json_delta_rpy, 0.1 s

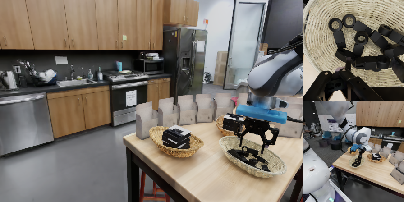R 378 -85 59, -7 10 -99, 92 40 -2, 68. Camera 77 516 423, 84 -45 -31, -47 -88 1

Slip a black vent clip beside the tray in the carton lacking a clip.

{}
